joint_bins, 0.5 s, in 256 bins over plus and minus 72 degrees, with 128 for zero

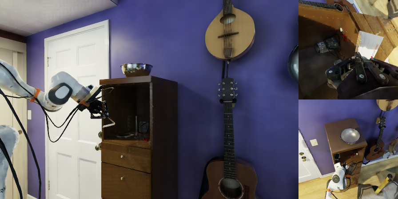R joints 132 46 -125 -151 23 162 -62, 528 7 149, 66 -36 -66, -53 40 -75, 1. Camera -160 -713 253, 84 54 0, 54 -84 0

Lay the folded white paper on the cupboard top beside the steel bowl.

118 139 120 157 121 90 134 0
